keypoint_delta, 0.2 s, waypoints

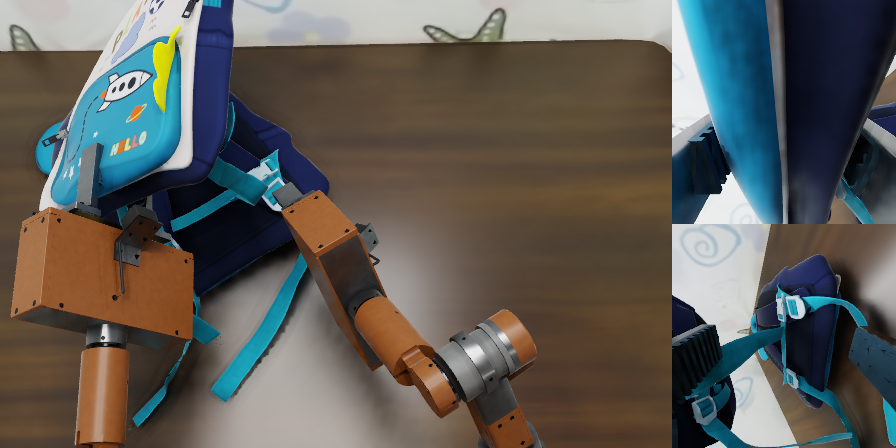R -35 790 310, -39 60 70, 34 80 -49, 87. L -210 677 327, -6 4 100, 63 77 0, 47. Camera 957, 0 93 37, 100 0 0

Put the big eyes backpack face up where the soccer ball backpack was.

R486513495484485494487497499 L490499502463472499523524499
